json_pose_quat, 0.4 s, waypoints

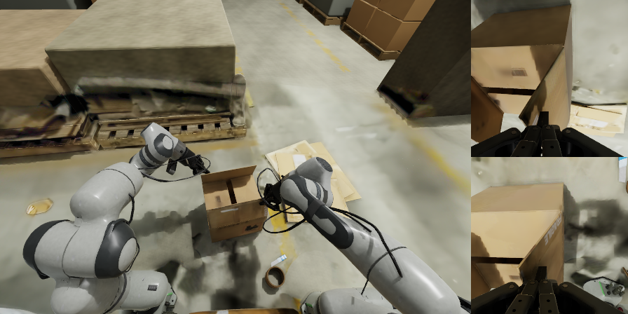R 358 -78 334, -3 46 -89, -97 -23 -9, 0. L 503 200 340, -2 -63 -77, 97 16 -16, 0. Camera -51 47 1158, 63 1 -78, 6 -100 3
{"right": {"position": [0.358, -0.078, 0.334], "rotation": [0.178, -0.770, 0.592, 0.158], "gripper": 0.000}, "left": {"position": [0.503, 0.200, 0.340], "rotation": [0.200, 0.588, 0.735, -0.271], "gripper": 0.000}}

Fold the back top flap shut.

{"right": {"position": [0.421, -0.054, 0.279], "rotation": [0.149, -0.778, 0.584, 0.177]}, "left": {"position": [0.436, 0.176, 0.279], "rotation": [0.242, 0.572, 0.753, -0.218]}}
